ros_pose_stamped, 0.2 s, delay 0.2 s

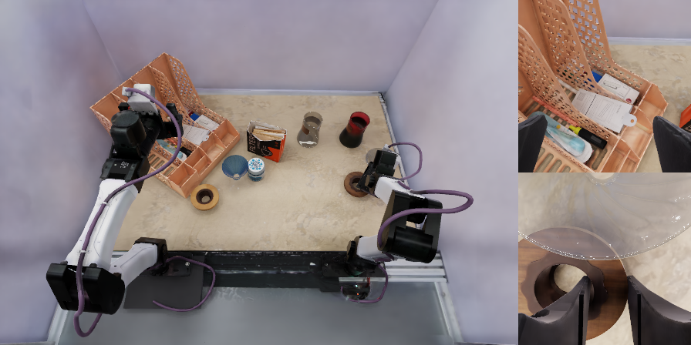R 276 -402 31, 50 -30 -81, -52 -85 0, 31. L 356 273 317, 98 -7 -20, -6 -100 7, 91. Camera -187 4 955, 49 -1 -87, 0 -100 1
right_pose: {position: {x: 0.2761, y: -0.4021, z: 0.0313}, orientation: {x: 0.915, y: -0.257, z: 0.299, w: 0.082}}
right_gripper: {position: 0.0310}
left_pose: {position: {x: 0.3557, y: 0.2731, z: 0.3170}, orientation: {x: 0.773, y: 0.000, z: 0.632, w: 0.048}}
left_gripper: {position: 0.0906}

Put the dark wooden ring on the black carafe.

right_pose: {position: {x: 0.2890, y: -0.3673, z: 0.1123}, orientation: {x: 0.912, y: -0.250, z: 0.314, w: 0.079}}
right_gripper: {position: 0.0132}
